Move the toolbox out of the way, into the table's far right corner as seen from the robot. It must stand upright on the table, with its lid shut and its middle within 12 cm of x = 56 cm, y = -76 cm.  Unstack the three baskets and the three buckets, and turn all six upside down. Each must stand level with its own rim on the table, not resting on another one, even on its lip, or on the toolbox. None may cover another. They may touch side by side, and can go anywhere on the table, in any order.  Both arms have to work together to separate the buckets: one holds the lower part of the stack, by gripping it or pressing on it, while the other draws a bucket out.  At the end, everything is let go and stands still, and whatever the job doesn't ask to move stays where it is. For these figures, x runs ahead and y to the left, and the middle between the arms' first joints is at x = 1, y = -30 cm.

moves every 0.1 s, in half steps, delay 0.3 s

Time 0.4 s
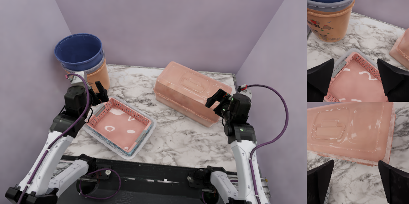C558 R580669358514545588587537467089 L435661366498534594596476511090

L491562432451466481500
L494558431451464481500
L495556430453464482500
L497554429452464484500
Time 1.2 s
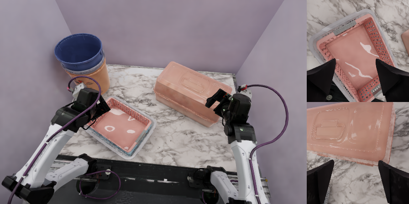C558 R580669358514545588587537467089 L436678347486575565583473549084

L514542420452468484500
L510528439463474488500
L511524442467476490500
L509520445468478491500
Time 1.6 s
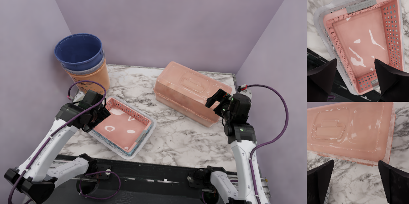C558 R580669358514545588587537467089 L437685339484587548573478564079

L509520445468480491500
L505516456474484494500
L504514458476486498500
L503514460478488499500
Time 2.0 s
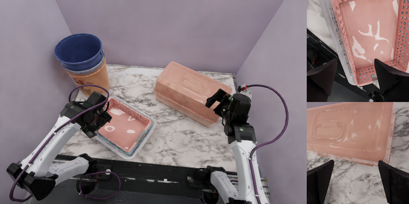C558 R580669358514545588587537467089 L439689333485593533565484574078

L502514462477488500500
L502514462477490500500
L499516462477490500500
L499516462478490501500
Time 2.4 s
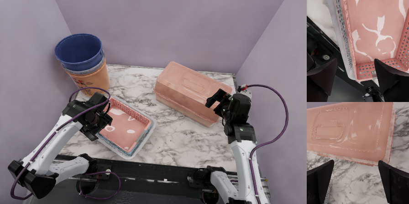C558 R580669358514545588587537467089 L441690329487596525560488579078

L497516461478490501500
L495516465480492502500
L493514468482496503500
L492512474485498505500
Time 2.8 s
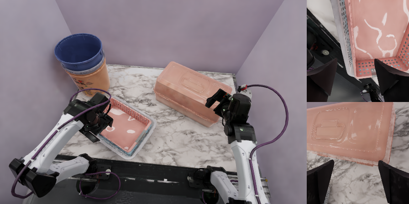C558 R580669358514545588587537467089 L442691327489598519556490583078

L491510476487498506500
L488510477487498506500
L488510477487498506500
L489508480487498506500
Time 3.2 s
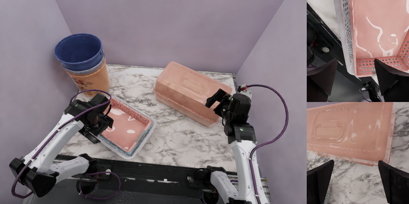C558 R580669358514545588587537467089 L443691326490598517554491583078

L492506486493498505500
L495502493
hold
hold
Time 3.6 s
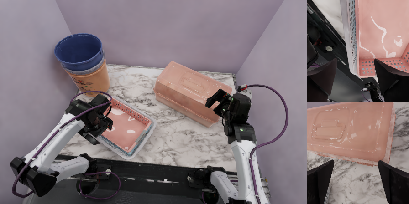C558 R580669358514545588587537467089 L442693323488599511554497584078

hold
hold
L496526502
L494554503
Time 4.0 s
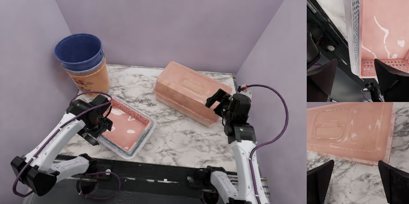C558 R580669358514545588587537467089 L442693323487599510553498585078

L493576505
L498578515507504495500
L504570525512504495500
L505564531513504494500
L510552531513504494500
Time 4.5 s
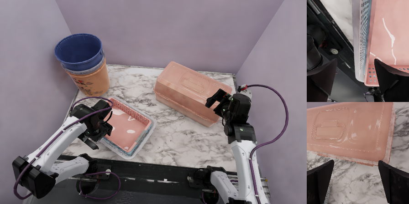C558 R580669358514545588587537467089 L440702319485599506553504584078

L508546530513502494500
L509526528513502494500
L508512526510502494500
L507500525510502494460
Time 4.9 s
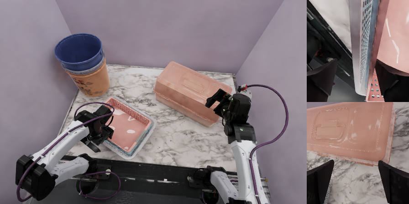C558 R580669358514545588587537467089 L439713320485599507554502584078

L505498519507502495460
L503498515506502497460
L500498507503502499460
L500498504503502499464
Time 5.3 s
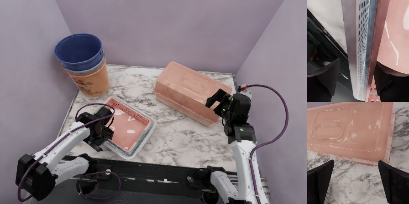C558 R580669358514545588587537467089 L440715321487599509554500584053

L500500504500502500470
L497500501499502502471
L500500500499502502471
L491500508499514502490
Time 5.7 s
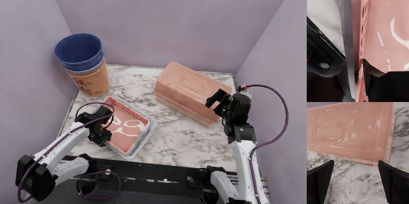C558 R580669358514545588587537467089 L440715323488599512554496584030

L481500517499526502490
L474500524499538502490
L474498529499546502490
L476498530499552502490
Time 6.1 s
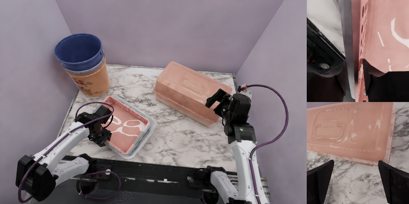C558 R580669358514545588587537467089 L439715324489599512556496583030

L477498531499554502490
L480498530496558502490
L480498530496558502490
L483498529496560502490
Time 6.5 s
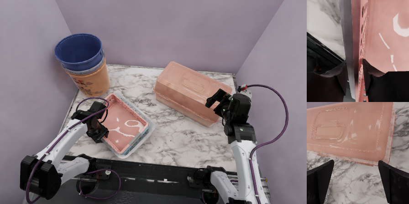C558 R580669358514545588587537467089 L435715330491598515569495572030

L484500528495560504490
L484498528495560504490
L486498529495560504490
L484500528494560506490
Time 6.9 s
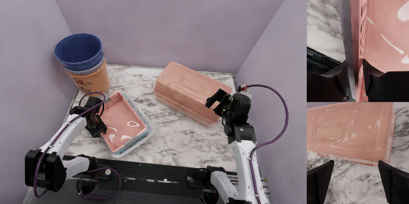C558 R580669358514545588587537467089 L433715335495598518581494559029

L487500527494560506490
L488500528496560507490
L488500528496560507490
L488500528495558509490
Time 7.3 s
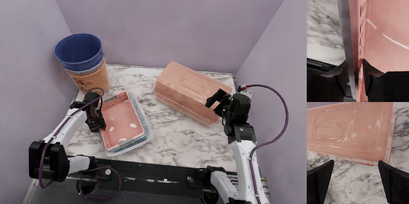C558 R580669358514545588587537467089 L431715342499598519592493539029

L489500531497558510490
L491500532497556510490
L491500532497556510490
L491500527498550511490
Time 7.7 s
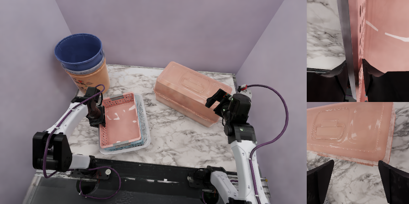C558 R580669358514545588587537467089 L432715349505598519599492514029

L490500524498546511490
L491500520498540511490
L491500520498538511490
L489500515500530512490
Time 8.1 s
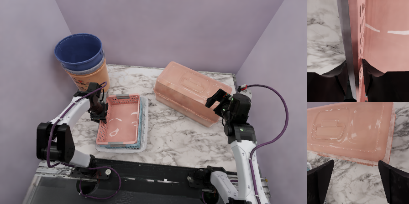C558 R580669358514545588587537467089 L433715354509598517599492495029

L487500506500522512490
L486500501500516512490
L486500501500512512490
L486500501500510512540
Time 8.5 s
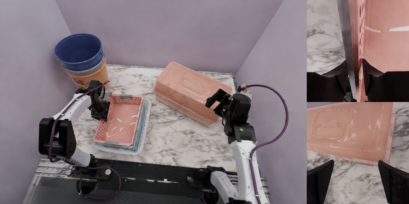C558 R580669358514545588587537467089 L433715357511598516598491484028

L486502501499510513540
L486502501500508512540
L501498505502502501511
R473492507503502502488 L511474509503496495507
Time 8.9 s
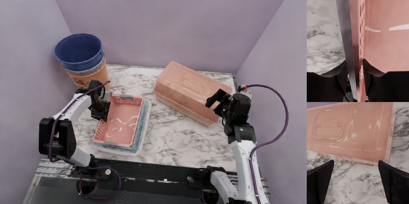C558 R580669358514545588587537467089 L432715356509598515598494480047

R444484516507504504488 L514452508504494493500
R421476524510506506491 L514434508504494493500
R448474521509510505500 L512446503502494492500
R460472525515520506487 L508446498501492494500
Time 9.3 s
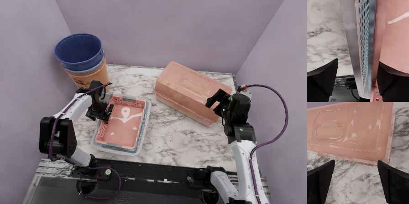C558 R576669358512545588588537469078 L430714356504599513597499476074

R459464527518524508487 L506444497503490495500
R439464529523524511491 L503430502507488495500
R453466526520520509500 L505444503507488495500
R461476528521524512488 L500444504509484496500
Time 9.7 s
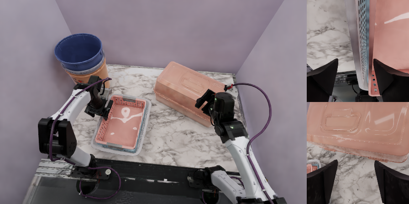C558 R564670360511546588587538469066 L430707357504599514597500476074

R461486528521526512488 L497442505511480497500
R445500531521526512492 L493430512515476497500
R454504524516522509500 L497440512515480497500
R463518525513524510489 L493442517518476497500
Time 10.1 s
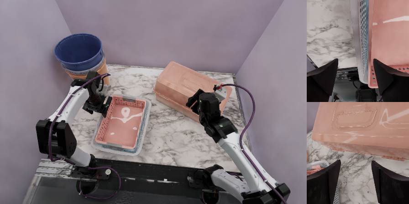C558 R554670362512543590585542469058 L430701358503599516597501476074

R464522526515526511489 L487442518522472499500
R452532527516526512492 L482432527525466501500
R459528523514520508500 L484442523523470500500
R462528526516520509489 L480440526525468501494
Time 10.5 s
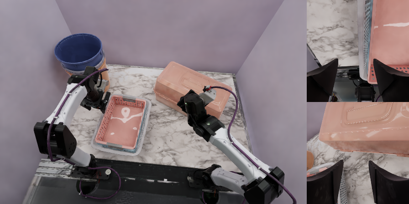C558 R544674365516539591581547466043 L428693361499598522598505482074

R463522532517522510489 L478442526525466501494
R449530535518524513492 L474432533530464501495
R459526527515518511500 L479442527526468499500
R463522532516520512489 L478446529525468501500
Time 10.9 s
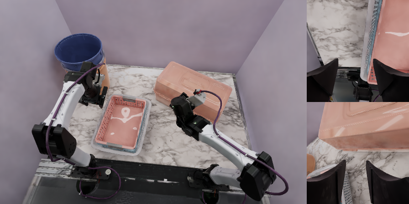C558 R536680368519537591579549464036 L426687365494596529599509491071

R464514539520522514489 L477446531525466501500
R452522546521522512492 L472436539529464503500
R459516539517518510500 L477450535523468500500
R460506544521518512489 L475456534522468501495
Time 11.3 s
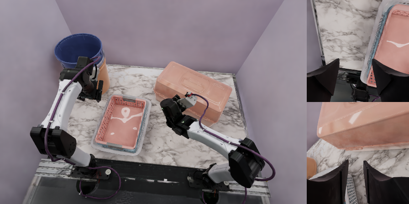C558 R528688371522535591575553461025 L423679368487592537599513502069

R463496552523518516490 L475458534522466501495
R454504563525520517493 L472448539527464502500
R463506548520516514500 L478454534525470501500
R468512546519516511489 L477452531525470501500
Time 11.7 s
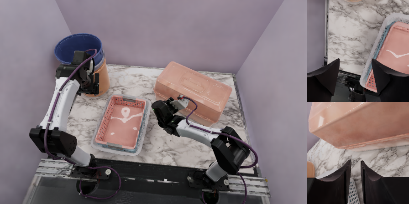C558 R521697376526533591573555459015 L420671373479587545598516513066

R469512549522516513489 L474450529525468501500
R464518562523518516495 L472442537531464502500
R472516548519516511500 L477454531525470501500
R487498530514514508500 L471444530531466502495
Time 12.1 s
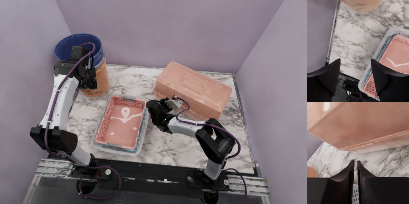C558 R516703383529529591568560459002 L417665376471582550595519524064

R500474516514512508500 L467432534536460505495
R502462513514510508500 L461418540543454506494
R503468511510510506500 L459412543549452508500
R504472509509508505500 L457420547549450508495
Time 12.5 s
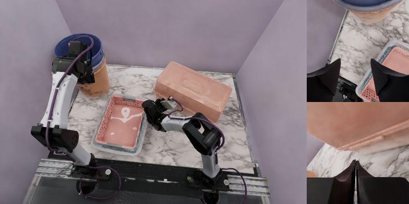C558 R511710389532526591565564459000 L413657381461574554590519538060

R505474507508508502500 L454428547548450509500
R504480505506508501500 L467446541539460504500
R503486502504506500500 L469454545539464504500
R502490501 L474458545539466504500
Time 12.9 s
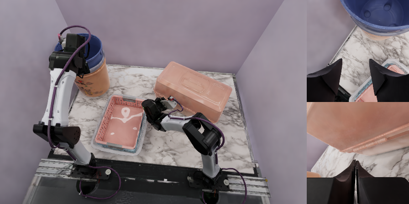C558 R511708390533524591563566460000 L408647385447563557581517555056

L474454549541466505500
L482460543537474503500
L484466539536476502495
R497502498 L487470534532480500495
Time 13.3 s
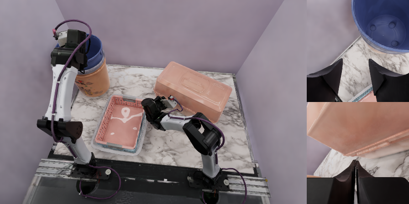C558 R512705391536522591561568459000 L403642390434553554570516570055

L489470535533480499500
L491474536531482499500
L490474533531482499500
L491474532531482499500
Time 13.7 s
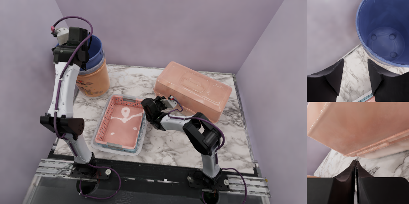C558 R512705391536522591561568459000 L401640394429546553564513576050

L491472532531484499500
L493474528529486498500
L497478521527490497500
L499478518525492496500
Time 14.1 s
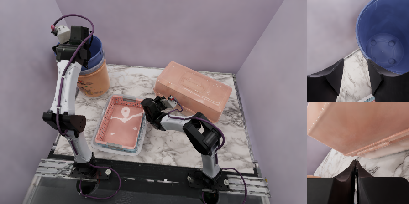C558 R512705391536522591561568460000 L400640396425543551560512579050

L501480514524494495500
L500484512520494493500
L500486512519494495500
L499486509516494496500
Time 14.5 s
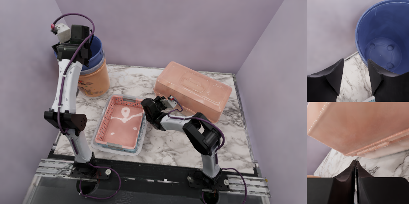C558 R512705391536522591561568459000 L399639398423540550558509581050

L500488507513496498500
L501492503506498497500
L502496501
hold
